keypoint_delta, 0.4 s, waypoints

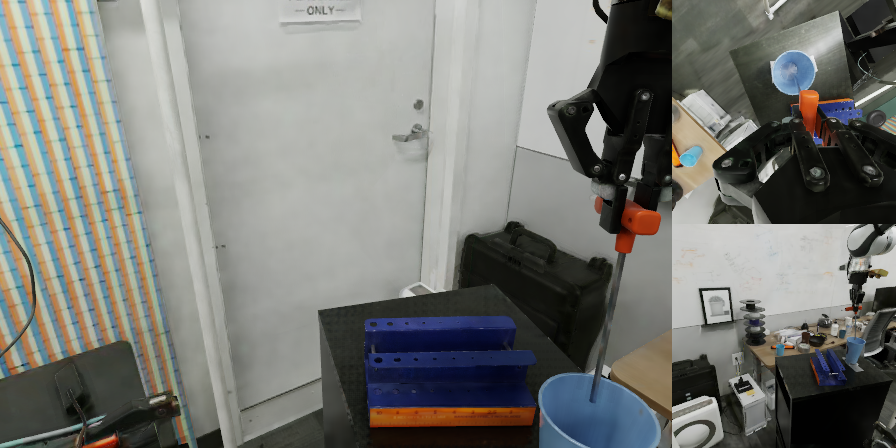R 219 148 325, -3 99 -11, -99 -2 11, 19. Camera 445, -1 41 91, 100 3 0

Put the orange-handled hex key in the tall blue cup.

R496598499485500504522501500
